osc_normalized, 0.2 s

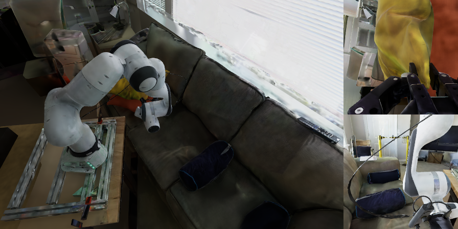R 242 452 449, -22 95 -23, 28 -16 -94, 21. Camera 363 -429 1353, 6 62 -78, 99 -10 0

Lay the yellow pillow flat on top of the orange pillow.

[-0.030, 0.103, 0.000, 0.002, 0.009, 0.015, 1.00]
